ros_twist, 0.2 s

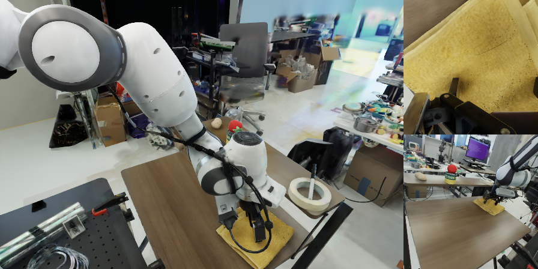R 669 -114 20, 15 -6 -99, 41 91 0, 89. Camera 286 -435 649, 44 73 -52, 85 -52 0

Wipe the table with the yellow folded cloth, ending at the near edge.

twist: {linear: {x: -0.001, y: 0.002, z: 0.002}, angular: {x: 0.00, y: 0.00, z: 0.02}}
gripper: {position: 0.089}
